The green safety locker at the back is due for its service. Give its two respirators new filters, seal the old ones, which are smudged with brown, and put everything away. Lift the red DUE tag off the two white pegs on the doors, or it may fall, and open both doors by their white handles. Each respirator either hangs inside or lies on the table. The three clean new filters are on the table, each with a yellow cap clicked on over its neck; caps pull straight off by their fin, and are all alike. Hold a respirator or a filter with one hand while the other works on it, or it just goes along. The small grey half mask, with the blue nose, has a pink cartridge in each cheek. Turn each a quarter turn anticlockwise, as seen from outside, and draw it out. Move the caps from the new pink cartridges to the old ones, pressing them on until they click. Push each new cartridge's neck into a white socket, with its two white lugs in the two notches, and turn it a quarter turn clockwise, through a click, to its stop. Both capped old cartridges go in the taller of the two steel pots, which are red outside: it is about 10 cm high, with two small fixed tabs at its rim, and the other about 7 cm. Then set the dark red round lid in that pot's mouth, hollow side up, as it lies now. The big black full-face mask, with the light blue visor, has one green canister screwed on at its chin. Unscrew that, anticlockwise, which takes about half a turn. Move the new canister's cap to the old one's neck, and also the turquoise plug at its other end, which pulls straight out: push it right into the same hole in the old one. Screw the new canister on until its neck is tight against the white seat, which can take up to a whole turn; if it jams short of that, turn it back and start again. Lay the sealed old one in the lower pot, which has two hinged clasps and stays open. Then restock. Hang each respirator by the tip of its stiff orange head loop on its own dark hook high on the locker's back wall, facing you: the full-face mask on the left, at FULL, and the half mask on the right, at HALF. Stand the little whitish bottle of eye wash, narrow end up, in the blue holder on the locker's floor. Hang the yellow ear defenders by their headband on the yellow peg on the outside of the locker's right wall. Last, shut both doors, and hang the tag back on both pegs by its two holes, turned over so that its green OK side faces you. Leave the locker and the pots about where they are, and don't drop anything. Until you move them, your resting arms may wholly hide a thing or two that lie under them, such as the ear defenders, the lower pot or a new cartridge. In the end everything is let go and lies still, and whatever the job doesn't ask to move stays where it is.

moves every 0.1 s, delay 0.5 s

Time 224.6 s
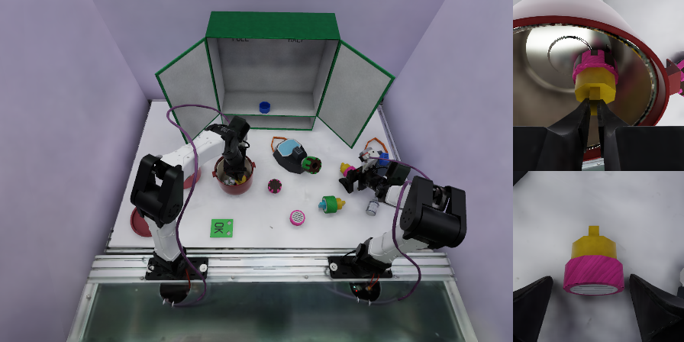C561 R592711366453545576585501552081 L485702356516597515599485492009

R501498502 L498502500
L498502500
L498502500
L498502500
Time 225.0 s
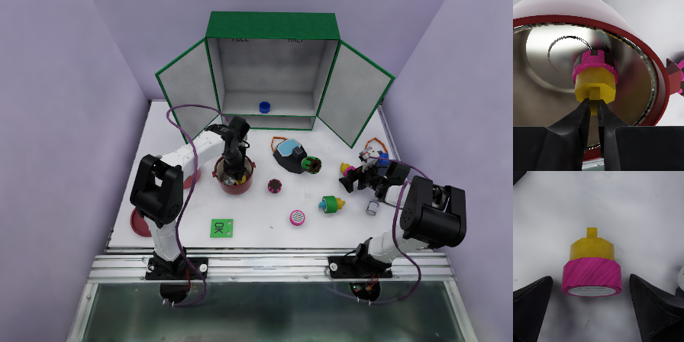C561 R592710366454545576586500552081 L485702356516597515599485492009

R500501499500500500460 L498502500
R500501499500500500460 L498502500
R500501499500500500460 L498502500
R500501499500499501460 L498502500
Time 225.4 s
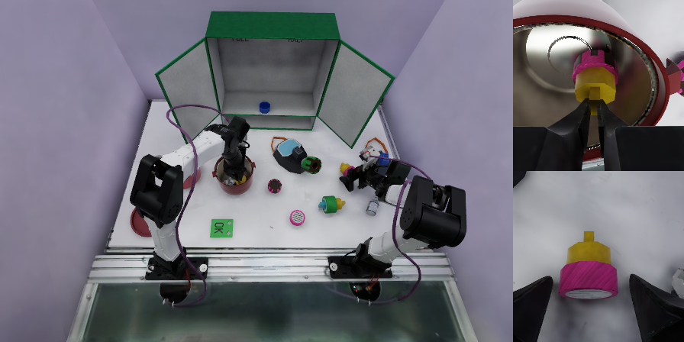C561 R592710367454545577586500552081 L485702356516597515599485492009

R500501499500499500460 L498502500
R500500499500499500460 L499502500
L499502500
L498502500
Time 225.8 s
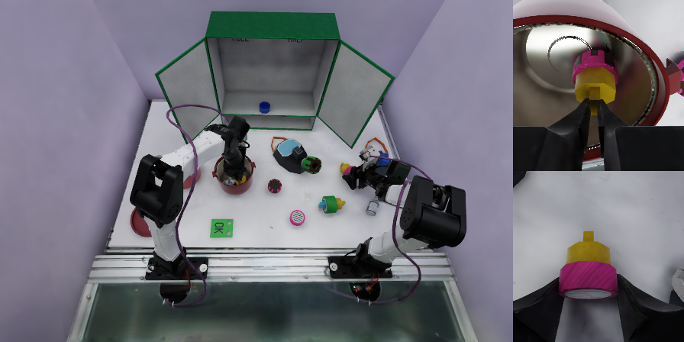C561 R592710367454545577586500552052 L485702356516597515599485492009

L499502500
R498501499 L499502500
R498500499 L499502500
R498500499 L499502500
L499502500
L498502500
L499502500
L499502500
L499502500500500500514
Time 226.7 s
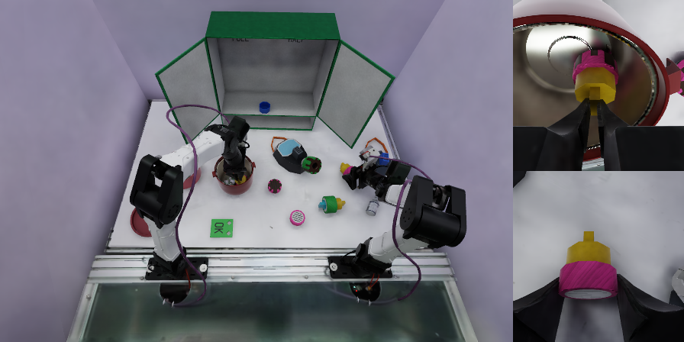C561 R592710367454545577585499552052 L485702356516597516599485492009

L499502500500501500513
L498502500499501500512
hold
L501498501
L502498501
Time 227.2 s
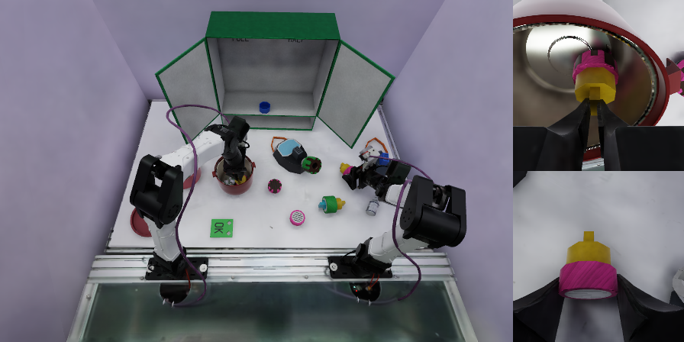C561 R592710367453545576585499552052 L485702356516597516599485492009

L501498501
R500495499 L502493501
R500489499 L502488500
R500476499 L502477498
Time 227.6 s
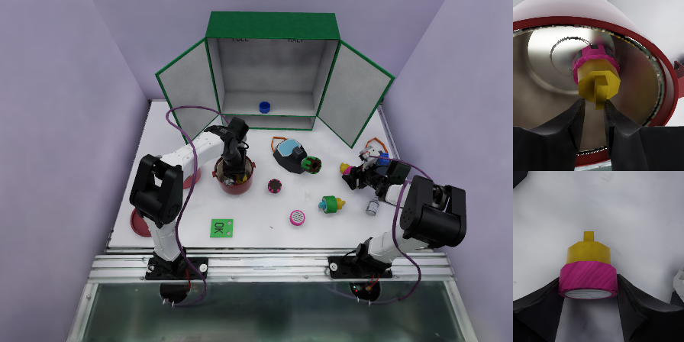C561 R592710367453545576585500553052 L485703356516597515599485492021

R500463500 L501470496
R494452498503497500490 L500462494
R488449493503494501490 L500457492
R472456478501488503490 L499454490
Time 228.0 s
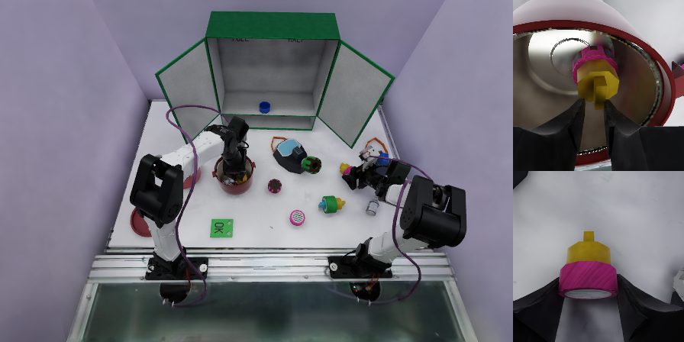C561 R592710367453545576585500553052 L485703357516597516598485492021

R461462468500483504490 L498453489
R448467460499477506490 L497456486500501500500
R440468458500473506490 L497461483501503498500
R436469458500472507490 L496472477506508494500
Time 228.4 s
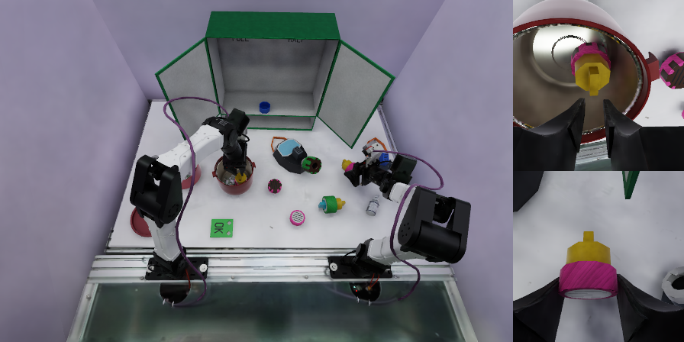C561 R591700366452545576585500553052 L486694359517597517598484491021

R435470458500471507490 L496473475513512488500
R434471460501471507490 L500477472520517482506
R434471463501472508490 L505480475525521478506
R433472466501472508490 L511484482528524475507
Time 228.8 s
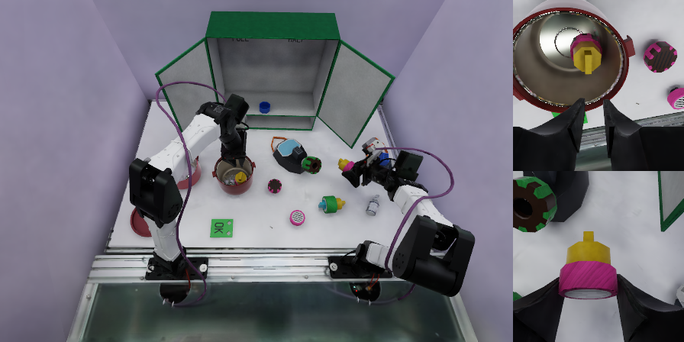C561 R581688358440542568576503565052 L486681359518597518598484491021

R433472469501473508490 L514486486529525474500
R433472474501474508490 L515487488530526473505
R433473478502475509490 L516484487531526473500
R431474485503476509490 L517482486532527472505
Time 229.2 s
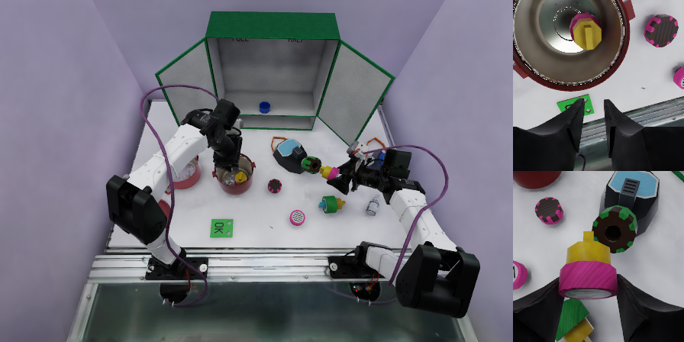C561 R561680346421538547553507584052 L483676350526593524595478480024

R430474489503476510490 L517480484532528472500
R432474493504478510490 L517479482532529473500
R435474496505479510490 L516479480532529473500
R449477499505484509490 L516478477533530473500
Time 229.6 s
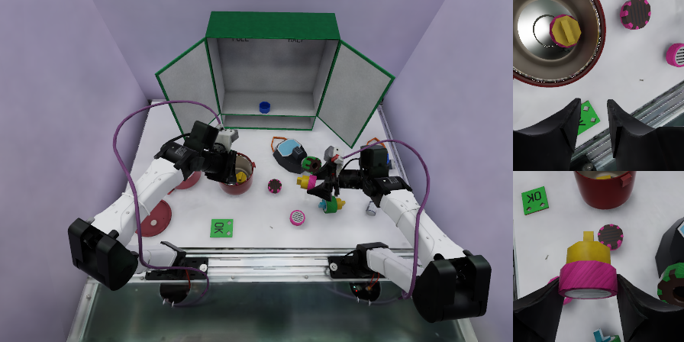C561 R540674335408533520524510597052 L482676342550579535583467455030

R460480501505488509490 L514479474533530473500
R477483502505494507490 L514477474532530475500
R487485502505497506490 L514476473532529476500
R493486502504498505490 L517473478529526480500
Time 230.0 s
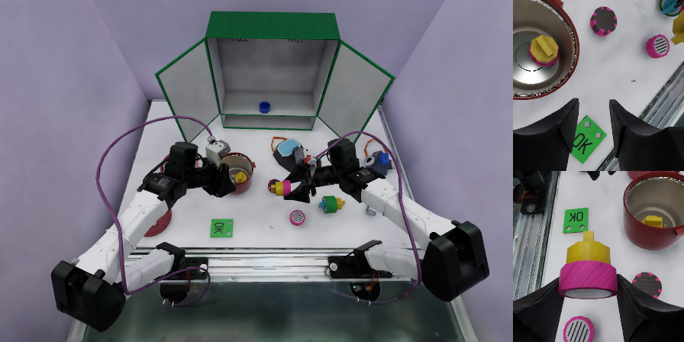C561 R519671328404528493497513599052 L484674336573555539564464432034

R494487503504499504490 L518472482526523484500
R495488502504499504490 L517471489519517489500
R495489503503499503490 L515476494513512492500
R496491502503499503490 L511485494507508495500
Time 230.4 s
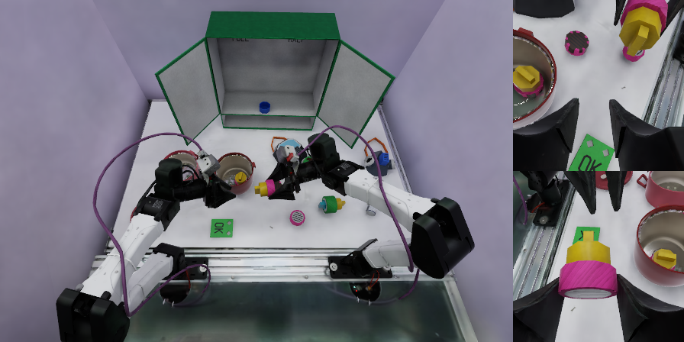C561 R508668328405524482484512598052 L485672330590528533540472413034

R497494501 L508491494504506497500
R498498500 L505493493502504498500
L504494493502504498500
L504494493502504498500
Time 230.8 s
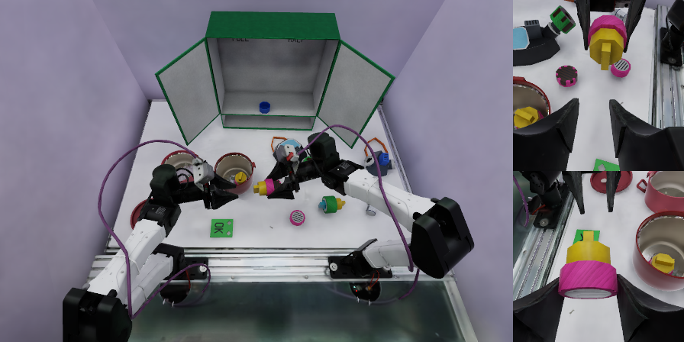C561 R508667328404522481483510598052 L489665327597509522523489403034

R501502500 L504494493501504498500
R501502500 L503496493501503498500
R501502500 L502497495
R501502500 L501499497
